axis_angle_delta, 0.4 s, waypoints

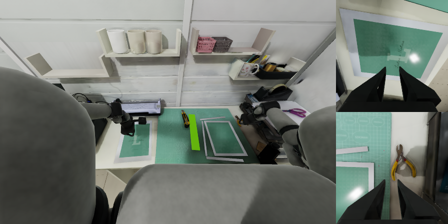R 535 -474 47, 37 0 -93, 4 -100 1, 29. L 429 280 62, 2 -7 -100, -97 -26 0, 32. Base. Camera 64 59 626, 70 -1 -72, 0 -100 1

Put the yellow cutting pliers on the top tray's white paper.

right position: 0.0 -1.1 -0.4; gripper: 2.9
left position: 0.1 -0.2 0.2; rotation: -0.81 -0.54 -0.23 0.2; gripper: 3.2
base: 0.0 0.0 0.0
